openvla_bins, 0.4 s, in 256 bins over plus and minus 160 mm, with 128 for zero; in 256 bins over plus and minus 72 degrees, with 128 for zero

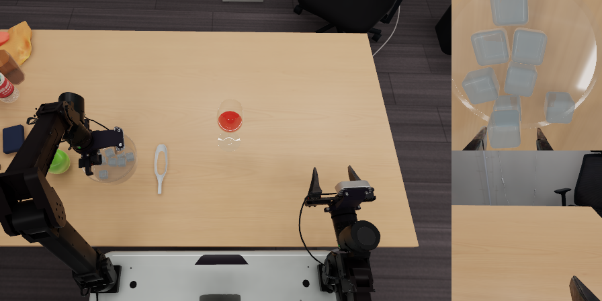R 277 55 794, -7 -90 42, 100 -5 7, 88. L -381 19 913, 1 41 91, 21 89 -40, 35. Camera 904, 1 -40 -91

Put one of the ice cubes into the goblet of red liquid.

128 128 128 128 128 128 255 128 129 134 128 128 128 49
